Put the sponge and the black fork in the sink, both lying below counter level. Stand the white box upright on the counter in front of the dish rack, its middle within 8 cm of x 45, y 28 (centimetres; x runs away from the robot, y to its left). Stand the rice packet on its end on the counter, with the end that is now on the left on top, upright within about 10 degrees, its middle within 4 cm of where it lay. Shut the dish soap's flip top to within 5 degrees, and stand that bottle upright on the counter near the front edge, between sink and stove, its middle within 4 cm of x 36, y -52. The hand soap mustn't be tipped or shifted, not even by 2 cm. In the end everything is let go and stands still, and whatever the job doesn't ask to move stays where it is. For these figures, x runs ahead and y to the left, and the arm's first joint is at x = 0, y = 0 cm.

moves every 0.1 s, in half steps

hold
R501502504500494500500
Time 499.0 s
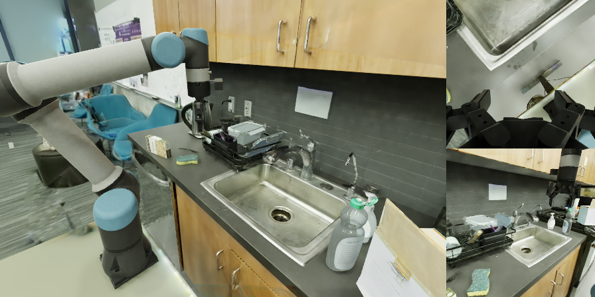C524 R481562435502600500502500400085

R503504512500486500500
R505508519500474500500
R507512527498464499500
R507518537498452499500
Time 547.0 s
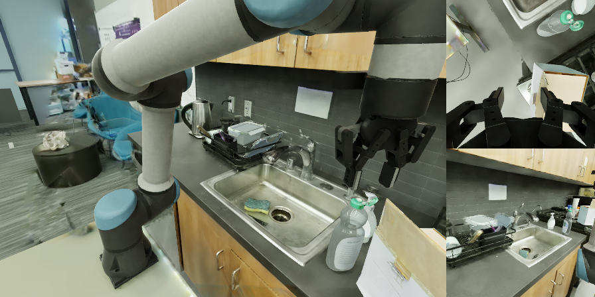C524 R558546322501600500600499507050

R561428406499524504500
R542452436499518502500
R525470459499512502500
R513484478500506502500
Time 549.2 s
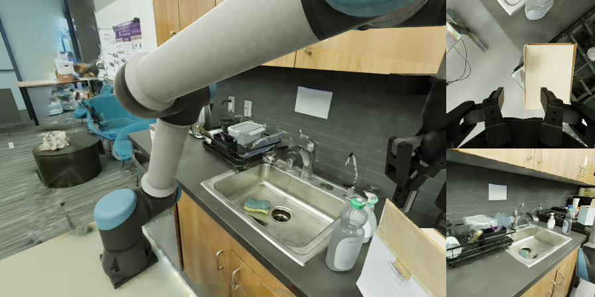C524 R567548310499600501600501498050

R507536488
R507536488
R506538492
R505540495
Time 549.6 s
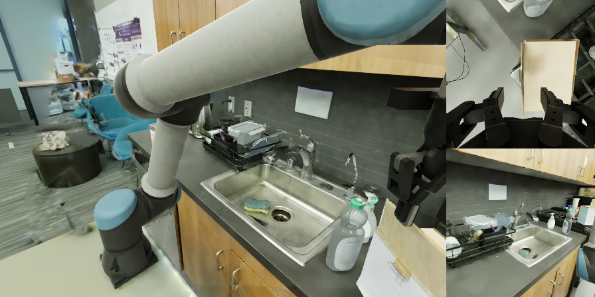C524 R568552308499600501600501498050

R501542498
R500542500
R498542500
R498542500
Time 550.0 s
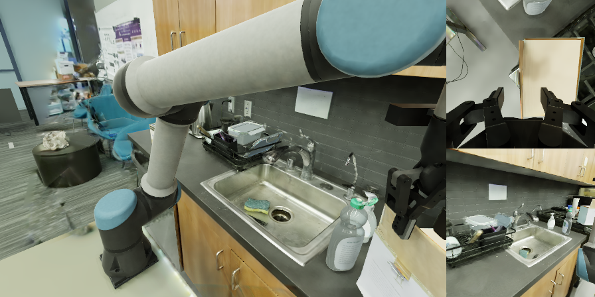C524 R569557308499600501600501498050

R498542500
R498542500
R499542502
R499542502
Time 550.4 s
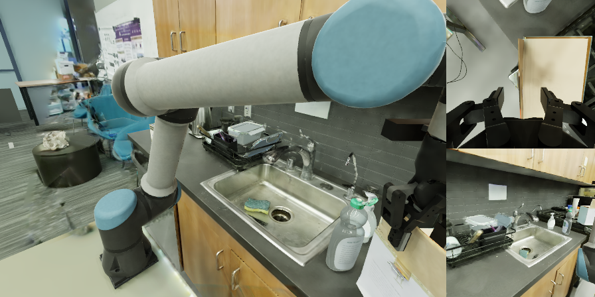C524 R569564308499600501600501498050

R499536502
R499530502
R497518503498500499460
R497510503498500499460
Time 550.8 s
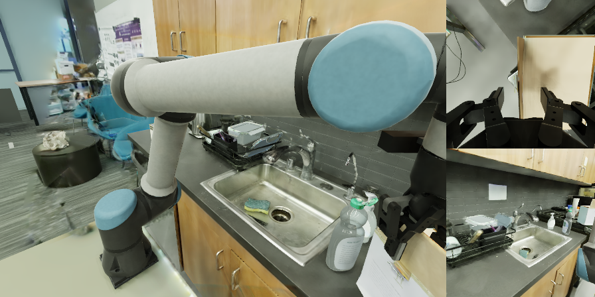C524 R569568308499600501600501498050

R497502503498500499460
hold
R499496502500500500461
R499494502500500500475
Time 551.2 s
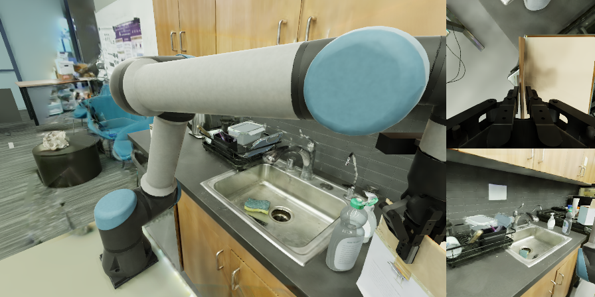C524 R568568308500600500600500498010

R500494502500500500489
R500494502500500500490
R509486502
R515480500
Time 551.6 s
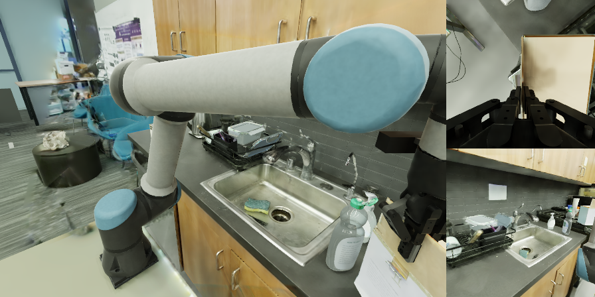C524 R568567308500600500600500498004

R515470500
R513464501
R510460500
R506458500
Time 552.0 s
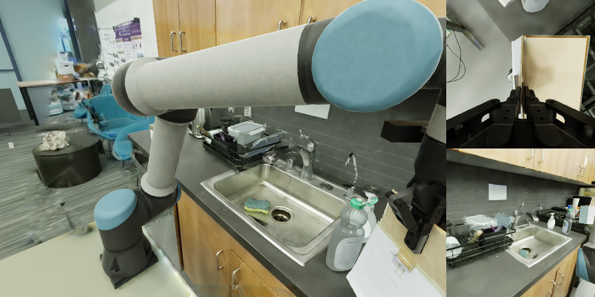C524 R569563308500600500600500498004

R506456499
R504456499
R499446513
R496436524
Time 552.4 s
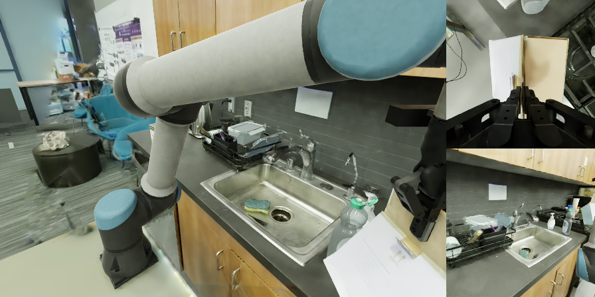C524 R569557308500600500600500498004

R476424551500506500496
R459414574500510500496
R441408593500514500496
R430404606500518500496
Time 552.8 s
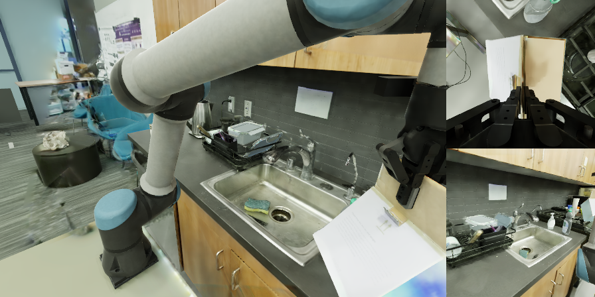C524 R565547316500600500600500494004

R421404613500518500496
R418406615500518500496
R414406616500518500496
R412408617500516502496
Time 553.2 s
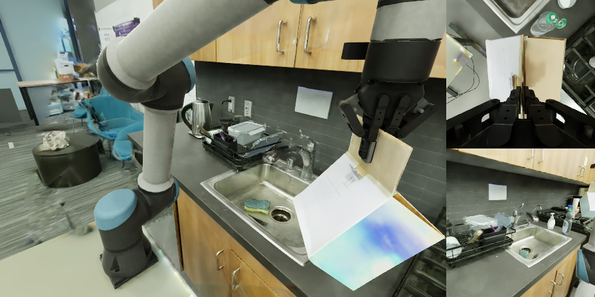C524 R556535330500600499599500486004

R412408617502516501496
R410408617502514501496
R409408615500512500496
R409406615500512500496
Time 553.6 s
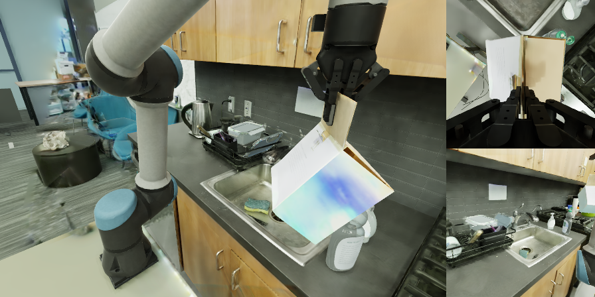C524 R545524343500600500598500480004

R409404615500512500496
R409404613500510500496
R419416598500510500496
R431428585500508500496
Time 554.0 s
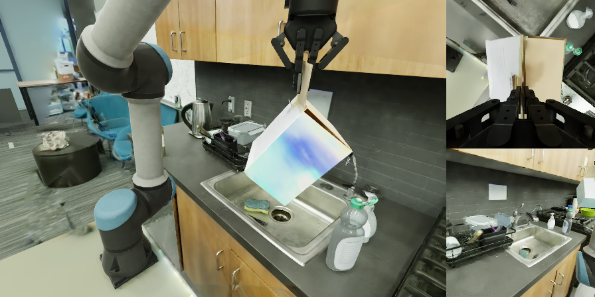C524 R534513357500600500597500476004

R453450559
R470468536
R484482520
R492490510
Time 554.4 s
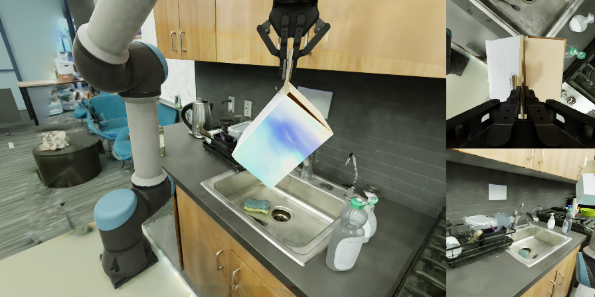C524 R530509362500600500597500474004

R497494505
R499496502
hold
hold
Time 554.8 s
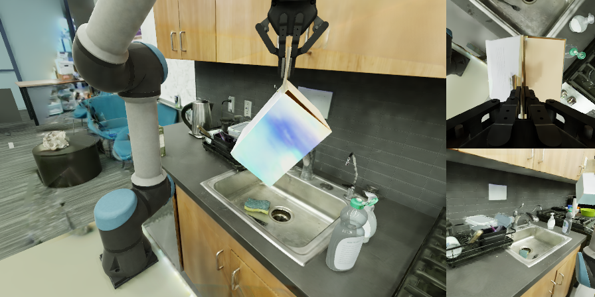C524 R529508363500600500596500474004

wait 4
R503504503
R505508513
R509514529500504500496
R512522549500506500496
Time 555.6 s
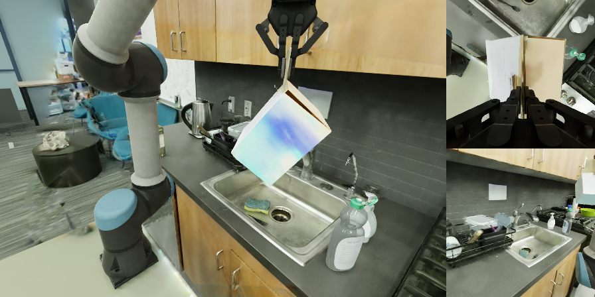C524 R530509364500600500596500473004

R514530573500510500496
R514538596500514500496
R513548618500516500496
R510556638500520500496
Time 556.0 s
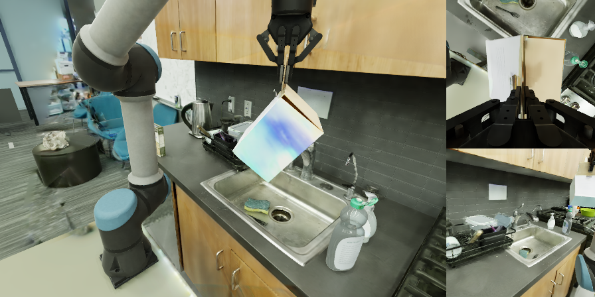C524 R532513374499600500595501469004

R502564658500522500496
R494574675500524500496
R481582688500526498496
R467588700500528498496
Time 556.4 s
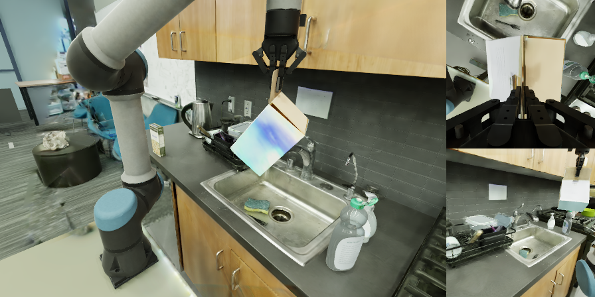C524 R532521395499600500591501460004

R450596706500528498496
R433600711500530500496
R415606711500530500496
R398610709500532500496
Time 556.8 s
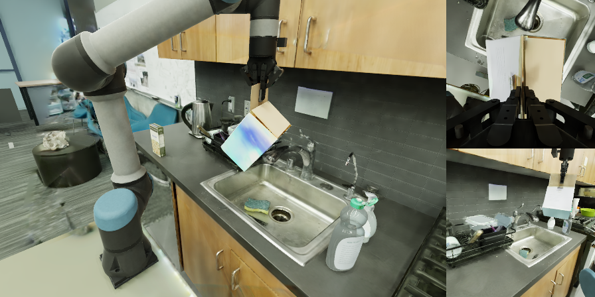C524 R525533420499600500586500449004

R382614703500532500496
R404588652500524500496
R391590643500524500496
R381592635500524500496
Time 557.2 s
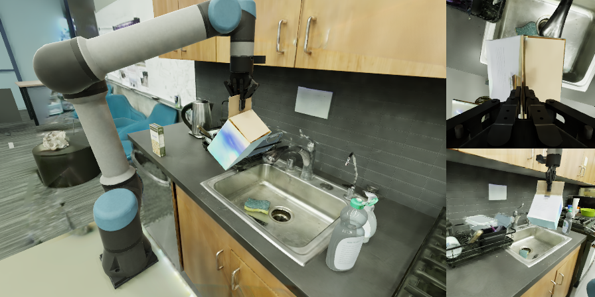C524 R514544439499600500580500440004

R363600635500526500496
R348606633502526500496
R337606623501526498496
R336604609501526498496
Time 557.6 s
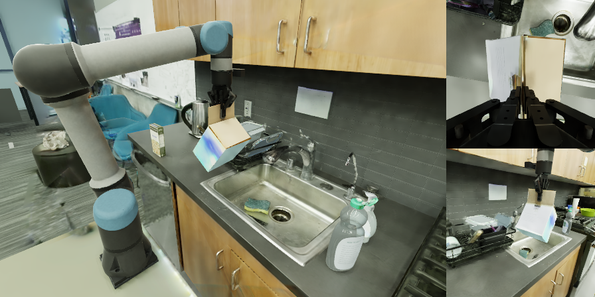C524 R496557457499600500572500431004

R338600594500524500496
R344594578500524500496
R357586563500520500496
R372576548500518500496
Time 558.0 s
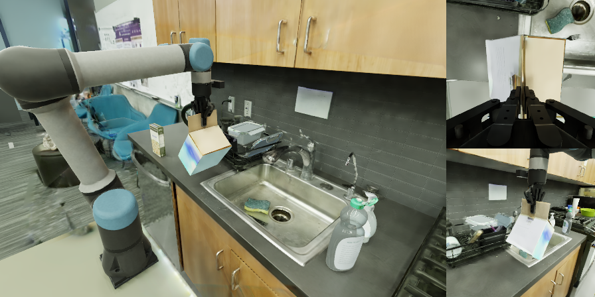C524 R479567467500600500566500425004

R391564535500516500496
R412552526500512500496
R436538516500510500496
R459524508
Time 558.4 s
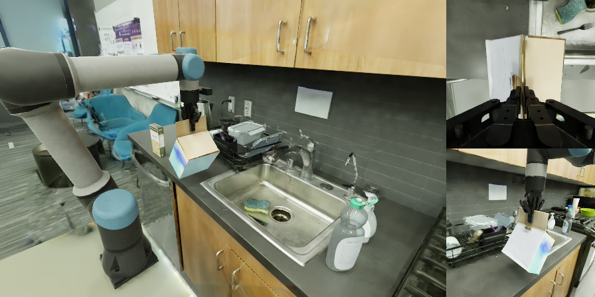C524 R466575471500600500561500421004

R476514504
R488508501
R494504500
R496502499
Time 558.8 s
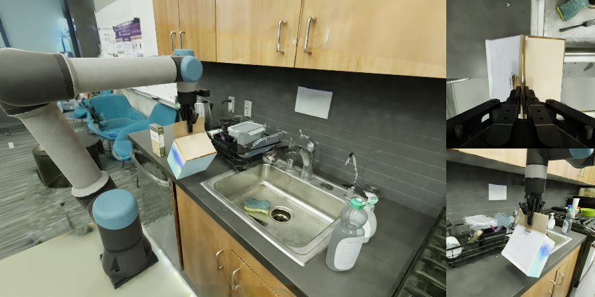C524 R464576472500600500560500420004

hold
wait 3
R502506510
R502514518
R503520528
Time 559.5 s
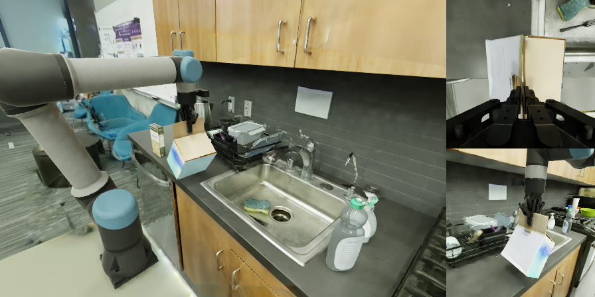C524 R464577472500600500560500420004

R504524532
R503526536
R503528538
R501528539
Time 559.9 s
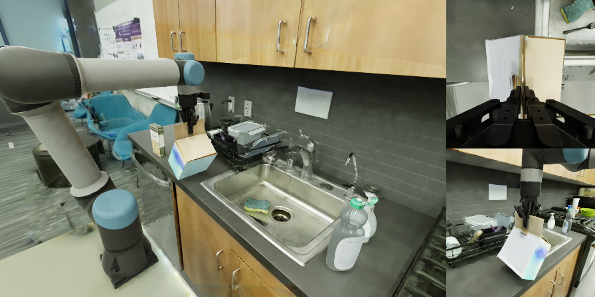C524 R464580476500600500560500420004

R500526539
R496524540
R494522541
R490518542
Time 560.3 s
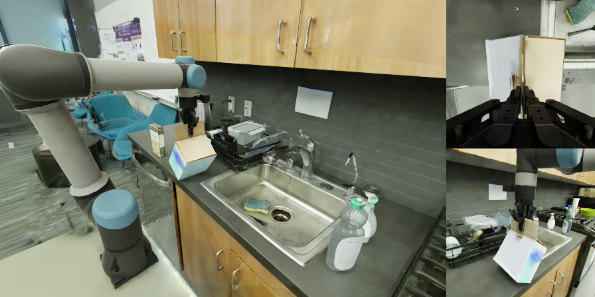C524 R464583481500600500560500420004

R488516542
R484512541
R480510542
R477506541
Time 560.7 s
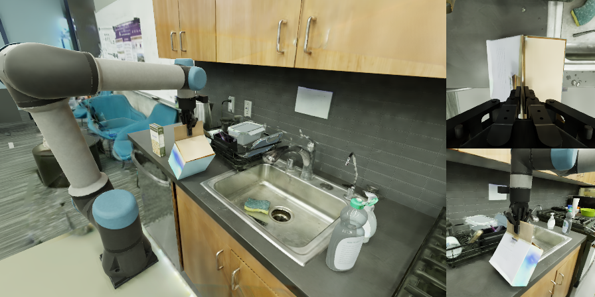C524 R461584485500600500560500420004

R475506541
R475508539
R475510539
R475510539
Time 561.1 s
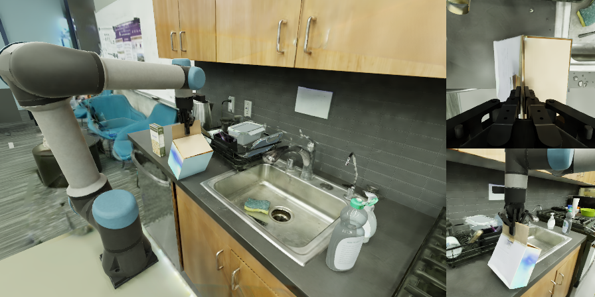C524 R458585490500600500560500420004

R477512539
R476512537
R476512537
R476514537
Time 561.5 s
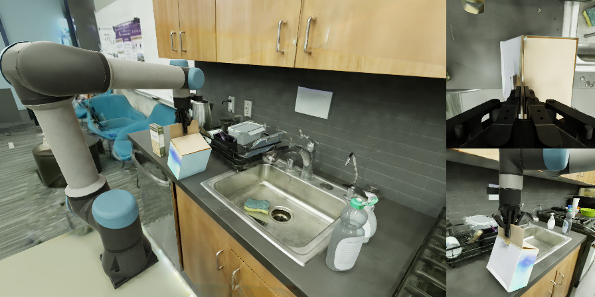C524 R455586494500600500560500420004

R476514537
R476514537
R476516537
R476516537
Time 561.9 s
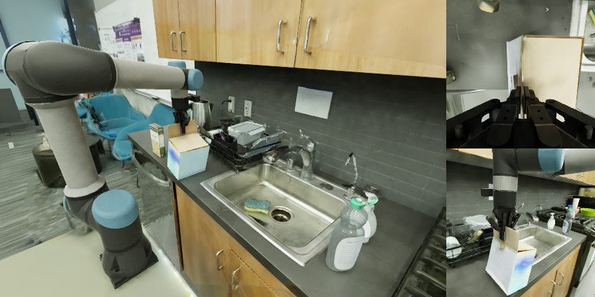C524 R452587498500600500560500420004

R476516537
R474516537
R474516537
R477516539
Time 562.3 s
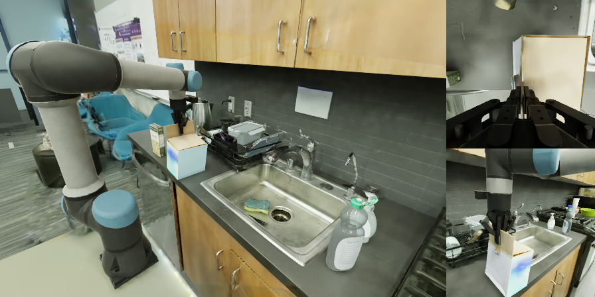C524 R449589502500600500560500420004

R477516539
R477516539
R477516539
R476516537
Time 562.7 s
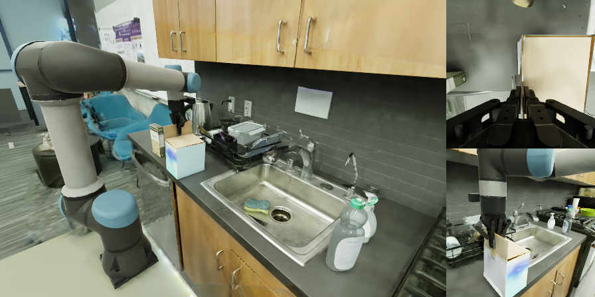C524 R446591507500600500560500420004

R476516537
R483512529
R489510521
R495506514500500500531
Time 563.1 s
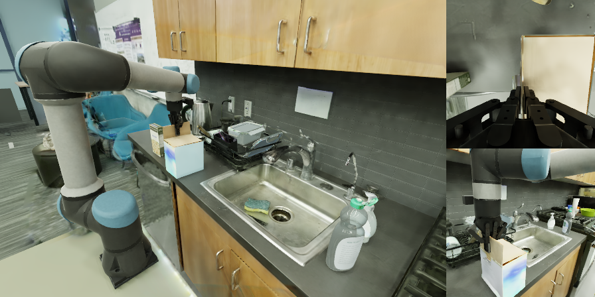C524 R443593510500600500560500420004

R498502509500500500531
R501502506500500500531
R501500506500500500531
R501478504500500500522
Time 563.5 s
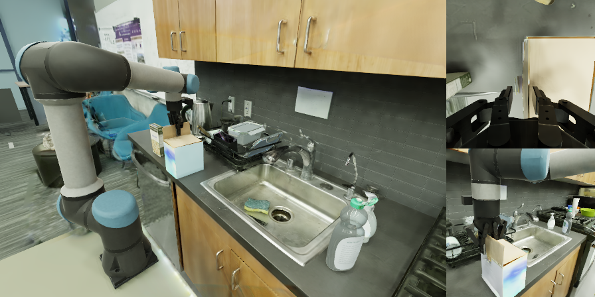C524 R443593510500600500560500420032

R501456504500500500507
R501424504
R500396502
R511374479500498500500
